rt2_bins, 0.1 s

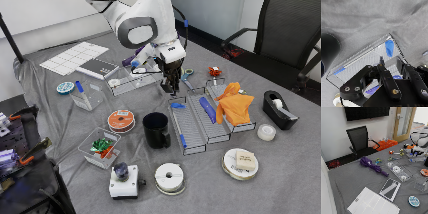R 661 -226 97, 12 -9 -99, 85 52 5, 32. Camera 273 -745 601, 39 64 -66, 82 -57 -6

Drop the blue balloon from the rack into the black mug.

0 128 128 125 128 128 128 162
